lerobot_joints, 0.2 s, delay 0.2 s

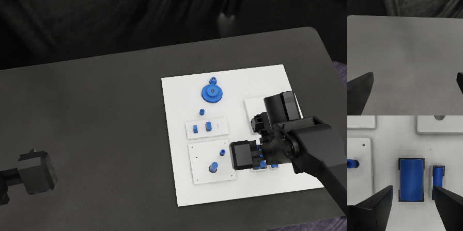R joints -1 88 60 -48 1 4, 313 -259 78, 24 -2 -97, -9 -100 0, 43. L joints 0 71 74 -45 -1 0, 354 253 273, 74 2 -67, 1 -100 -2, 86. Camera 152 -6 757, 41 -8 -91, -22 -98 -1
{"right_j1.pos": -1.2, "right_j2.pos": 88.1, "right_j3.pos": 59.8, "right_j4.pos": -47.7, "right_j5.pos": 1.1, "right_j6.pos": 3.8, "right_grip.pos": 50, "left_j1.pos": 0.2, "left_j2.pos": 70.9, "left_j3.pos": 74.2, "left_j4.pos": -45.1, "left_j5.pos": -1.0, "left_j6.pos": 0.4, "left_grip.pos": 100}

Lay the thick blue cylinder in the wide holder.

{"right_j1.pos": -1.2, "right_j2.pos": 86.3, "right_j3.pos": 62.2, "right_j4.pos": -51.8, "right_j5.pos": 1.0, "right_j6.pos": 4.1, "right_grip.pos": 50, "left_j1.pos": 0.2, "left_j2.pos": 70.9, "left_j3.pos": 74.2, "left_j4.pos": -45.1, "left_j5.pos": -1.0, "left_j6.pos": 0.4, "left_grip.pos": 100}
